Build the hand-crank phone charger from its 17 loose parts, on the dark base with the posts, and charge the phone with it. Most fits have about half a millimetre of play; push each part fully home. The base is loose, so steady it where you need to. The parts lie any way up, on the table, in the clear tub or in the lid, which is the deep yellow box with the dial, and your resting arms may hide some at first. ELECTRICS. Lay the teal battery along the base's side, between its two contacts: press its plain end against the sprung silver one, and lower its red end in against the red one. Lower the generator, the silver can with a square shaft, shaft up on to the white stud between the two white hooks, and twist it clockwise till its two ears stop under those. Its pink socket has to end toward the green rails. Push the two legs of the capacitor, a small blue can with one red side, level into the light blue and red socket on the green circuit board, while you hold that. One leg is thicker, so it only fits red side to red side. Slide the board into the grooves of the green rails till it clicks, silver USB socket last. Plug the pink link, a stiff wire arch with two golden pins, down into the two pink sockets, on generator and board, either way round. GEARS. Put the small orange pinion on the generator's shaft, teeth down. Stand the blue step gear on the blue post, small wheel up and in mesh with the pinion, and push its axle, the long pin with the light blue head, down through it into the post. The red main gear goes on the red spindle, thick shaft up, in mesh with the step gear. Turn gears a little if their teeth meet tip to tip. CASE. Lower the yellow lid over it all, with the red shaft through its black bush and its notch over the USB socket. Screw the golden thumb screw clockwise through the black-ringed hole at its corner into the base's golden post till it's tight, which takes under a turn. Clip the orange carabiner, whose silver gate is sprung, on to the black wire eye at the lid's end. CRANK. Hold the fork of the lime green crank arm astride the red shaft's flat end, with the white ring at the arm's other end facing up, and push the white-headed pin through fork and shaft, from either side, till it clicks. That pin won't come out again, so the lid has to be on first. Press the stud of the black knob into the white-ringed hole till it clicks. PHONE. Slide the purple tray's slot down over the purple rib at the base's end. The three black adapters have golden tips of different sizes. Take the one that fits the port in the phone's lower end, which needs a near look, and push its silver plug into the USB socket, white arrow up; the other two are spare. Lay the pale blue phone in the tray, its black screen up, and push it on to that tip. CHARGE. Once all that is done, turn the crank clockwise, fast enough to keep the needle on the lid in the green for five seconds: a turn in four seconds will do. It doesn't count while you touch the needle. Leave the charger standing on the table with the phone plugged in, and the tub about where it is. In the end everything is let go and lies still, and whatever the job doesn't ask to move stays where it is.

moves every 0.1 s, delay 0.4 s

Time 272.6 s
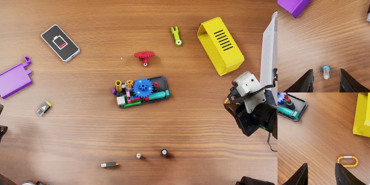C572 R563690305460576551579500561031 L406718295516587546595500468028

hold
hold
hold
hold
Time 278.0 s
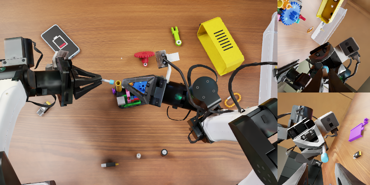C572 R494678315403493523504591542031 L481678316592534520518420557005

hold
hold
hold
hold
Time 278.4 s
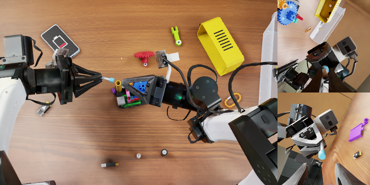C572 R494678315403493523504591542031 L482677317592533519517419556005

hold
R497500500500498499500
R494500501500496498500
R492500501500495498500
R492500500501494498500
R495501498501495498500
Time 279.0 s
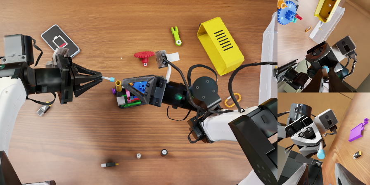C572 R494678315403493523504591542031 L482677317592533519517419556005

R498502497501496499500
R499502496
R500502497
R500500498
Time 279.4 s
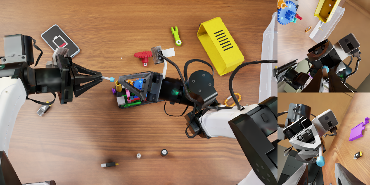C572 R492677316402495520504591541031 L482676317592533519517419556005

R500499498
hold
hold
hold
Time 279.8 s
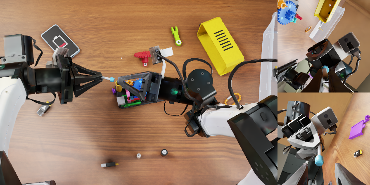C572 R491678316402495518503591541031 L482676317592533519517419556005

R497499501
R494499502
R492500502
R491502502
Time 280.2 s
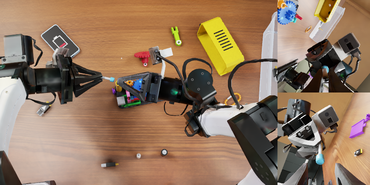C572 R491678315402495517503591542031 L482676317592533519517419556005

R491502503
R494502504498503499500
R497503504498503499500
R499503504498503499500
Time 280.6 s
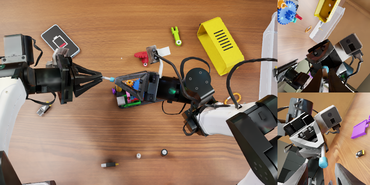C572 R489677315401495515502590543031 L482676317592533519517419556005

R499502504499503500500
R500502504499503500500
R500502504499503500500
R500501503
